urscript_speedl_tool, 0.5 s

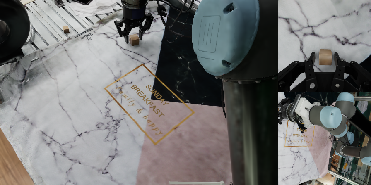R 7 706 770, 0 100 0, 92 0 39, 51. Camera 728, 3 81 59, 100 -4 0

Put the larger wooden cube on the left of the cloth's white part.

speedl(in_tool([0.000, -0.001, 0.001, 0.00, 0.00, 0.00]), a=5)
rq_move(255)
